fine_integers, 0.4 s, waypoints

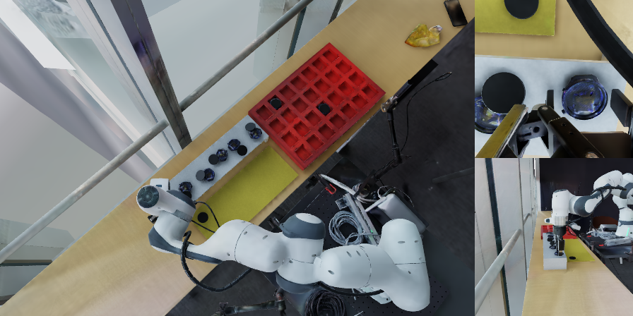R 648 428 85, 0 -1 -100, -6 100 -1, 63. Camera 341 362 1466, 20 -19 -96, -67 -74 1
64835,42755,8477,1005,-31393,203,6314

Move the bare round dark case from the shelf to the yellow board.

65102,43052,8277,1020,-31393,79,847
